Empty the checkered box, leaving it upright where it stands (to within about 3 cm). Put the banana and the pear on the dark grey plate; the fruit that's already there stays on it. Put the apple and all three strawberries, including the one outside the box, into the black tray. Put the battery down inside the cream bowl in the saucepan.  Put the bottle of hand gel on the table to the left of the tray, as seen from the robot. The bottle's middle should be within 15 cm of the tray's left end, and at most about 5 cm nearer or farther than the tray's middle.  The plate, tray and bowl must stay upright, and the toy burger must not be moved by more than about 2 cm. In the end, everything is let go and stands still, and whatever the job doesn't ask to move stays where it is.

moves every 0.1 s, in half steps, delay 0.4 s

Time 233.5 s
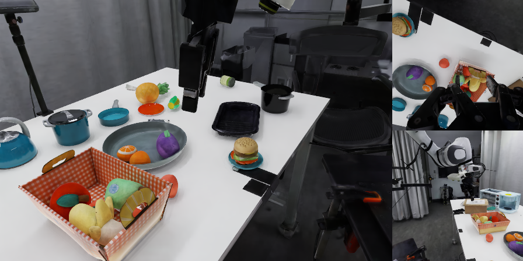C529 R496542349482598503476498403054e618436337

R437570491487524532500
R437570491489520528500
R434570491492512519500
R433570493497506510500
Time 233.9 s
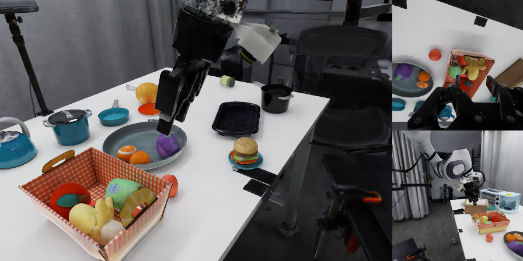C529 R485553348461592499464484408054e609437338

R429562496
R430552498
R436544499
R453530502
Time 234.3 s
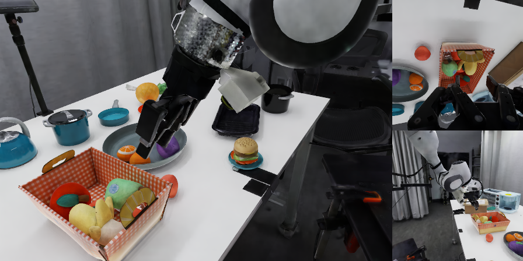C529 R477564346451587498459476412054e596441339

R462524502
R469520503
R471516503
R474516502
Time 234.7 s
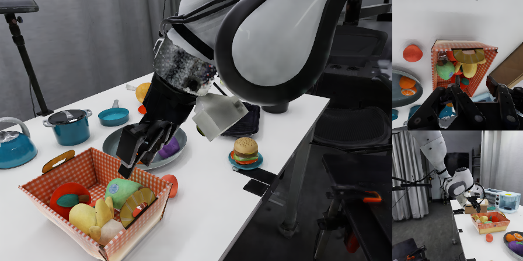C529 R469571345451587498459475412054e586446340

R476516503
R477514504
R477514504
R480514503
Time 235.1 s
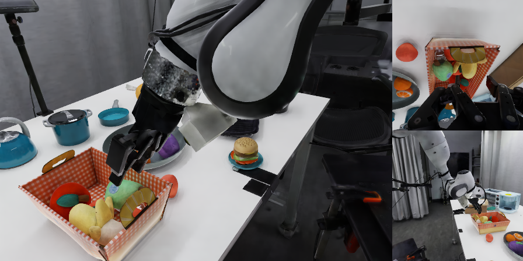C529 R466573345451587498459475412054e582448340

R485510503
R489506503
R491502504
R493500505
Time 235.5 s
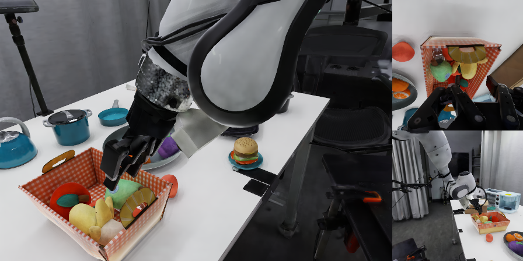C529 R463575345451587498459475412054e580450340

R495500504
hold
hold
hold
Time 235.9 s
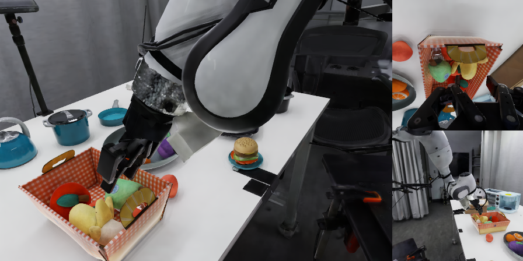C529 R462576345451587498459475412054e578451340

hold
hold
R488516505495494502500
R475534509487488502500
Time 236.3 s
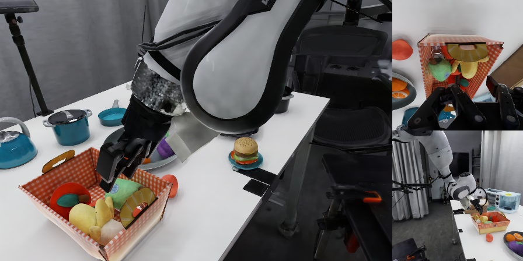C529 R461576345450587499459475412054e578452341

R466548513487488502500
R458554518492492502500
R458554511496496503500
R461548492498496504500
R466540484498494504500
R469534485499494502500
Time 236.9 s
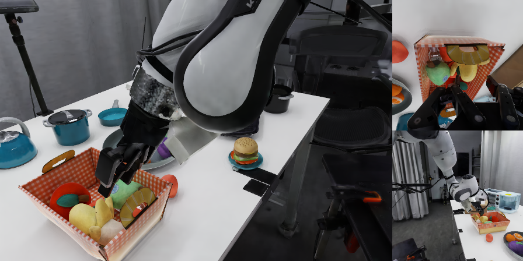C529 R460581346450587494461471412054e575454346

R477520492
R480516496
R483514498
R486512497
